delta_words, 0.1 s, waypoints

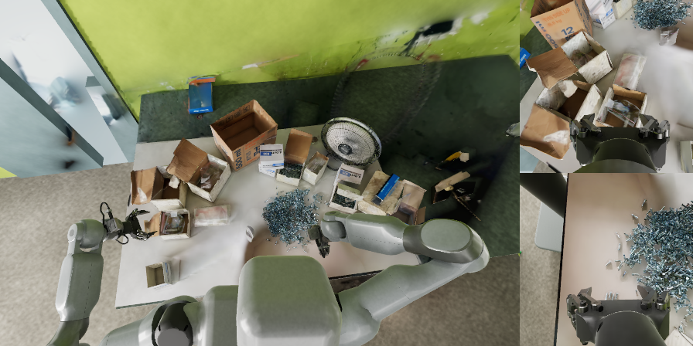R 268 1179 246, 0 100 0, -26 0 96, 89. L -448 1090 316, 40 82 41, 44 22 -87, 89. Camera 1288, 1 89 45, 100 -1 0

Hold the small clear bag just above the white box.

R right 0 tipaway 0 L right 35 up 7 away 35 tipnear 5 cw 16 tipleft 7
